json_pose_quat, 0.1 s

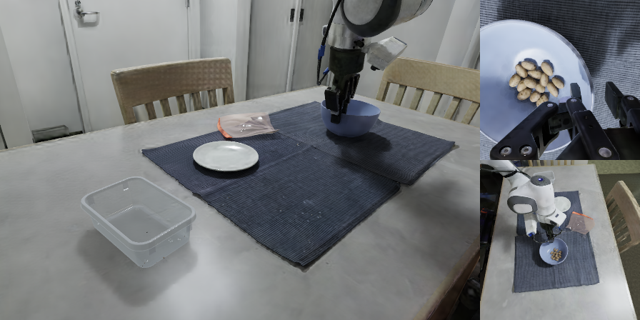R 580 -155 70, 3 -17 -98, -18 97 -17, 32. Camera 188 513 314, 66 -59 -46, -65 -76 5
{"arm": {"position": [0.580, -0.155, 0.070], "rotation": [0.005, -0.091, 0.992, -0.087], "gripper": 0.032}}

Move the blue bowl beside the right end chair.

{"arm": {"position": [0.583, -0.156, 0.066], "rotation": [0.008, -0.088, 0.992, -0.091], "gripper": 0.001}}
